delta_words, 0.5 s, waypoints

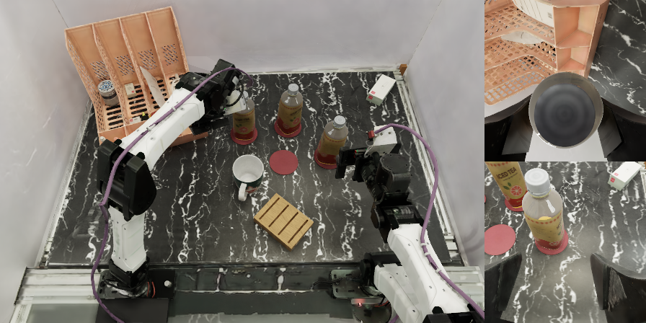R 278 776 475, -9 29 95, 100 -1 10, 91. L -168 741 600, -26 79 55, 27 61 -75, 67. Camera 938, -3 86 51, 100 3 0

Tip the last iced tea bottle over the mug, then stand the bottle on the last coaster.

R left 1 down 1 tipnear 1 L right 81 down 28 near 77 tipnear 13 cw 29 tipleft 31 close 42
